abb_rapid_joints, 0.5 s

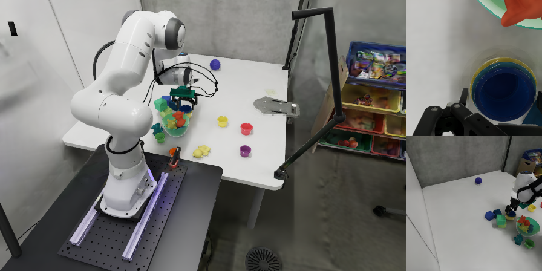R joints -7 51 6 -103 -12 153 3, 627 -3 56, 0 0 -100, -8 100 0, 86. Camera -481 -406 940, 70 19 -69, 25 -97 -1
MoveAbsJ [-7.1,51.3,6.3,-102.9,-11.9,153.5,3.4], vmax, fine, tool0;
g_MoveTo 86.2;

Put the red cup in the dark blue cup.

MoveAbsJ [-14.1,48.3,6.7,-106.0,-11.8,153.6,-3.2], vmax, fine, tool0;
g_MoveTo 85.8;
